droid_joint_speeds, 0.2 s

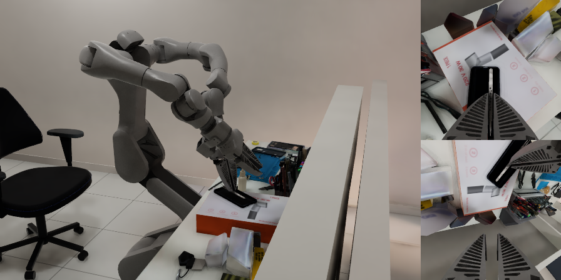R joints 51 -68 -152 -82 -63 38 -20, 642 -340 257, 55 45 -71, -21 89 40, 23. L joints -10 -9 108 -66 -151 35 51, 519 -227 118, 32 -20 -93, -51 -86 1, 8. Camera 964 -1665 852, -32 88 -34, 94 34 0

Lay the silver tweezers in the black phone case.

[-0.01, -0.01, 0.01, 0.01, -0.01, 0.00, -0.01, 0.80, -0.16, -0.06, 0.22, 0.00, -0.17, -0.08, -0.15, 0.97]
